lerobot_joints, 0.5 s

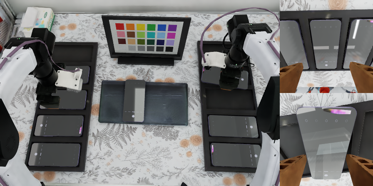R joints 3 128 106 -66 0 -78, 442 -283 58, 3 0 -100, 98 -17 3, 75. L joints -2 109 86 -67 -1 89, 357 296 92, -1 -1 -100, -100 0 1, 88. Camera -6 -3 863, 42 3 -91, 2 -100 -2
{"right_j1.pos": 3.1, "right_j2.pos": 127.9, "right_j3.pos": 105.9, "right_j4.pos": -65.8, "right_j5.pos": 0.3, "right_j6.pos": -77.7, "right_grip.pos": 77, "left_j1.pos": -1.8, "left_j2.pos": 109.4, "left_j3.pos": 86.1, "left_j4.pos": -66.7, "left_j5.pos": -0.7, "left_j6.pos": 89.2, "left_grip.pos": 90}

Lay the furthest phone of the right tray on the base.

{"right_j1.pos": 12.7, "right_j2.pos": 117.1, "right_j3.pos": 94.8, "right_j4.pos": -62.9, "right_j5.pos": 1.8, "right_j6.pos": -40.1, "right_grip.pos": 63, "left_j1.pos": -1.8, "left_j2.pos": 109.4, "left_j3.pos": 86.1, "left_j4.pos": -66.7, "left_j5.pos": -0.7, "left_j6.pos": 89.2, "left_grip.pos": 90}
